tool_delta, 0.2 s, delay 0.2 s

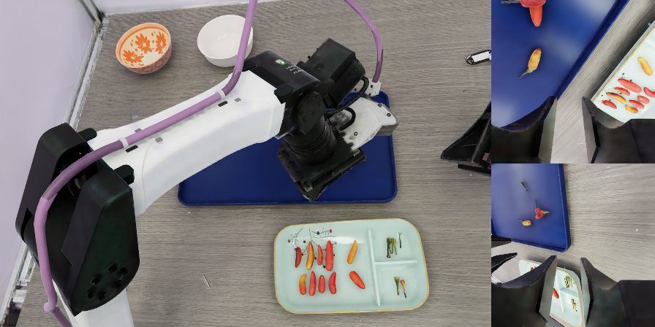R 181 602 301, -45 69 57, 77 63 -15, 27. L -29 636 293, 20 98 4, 45 -5 -89, 30. Camera 704, -18 87 46, 98 20 0

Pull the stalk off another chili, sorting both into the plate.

R507485498507502497501 L506469503497496534501
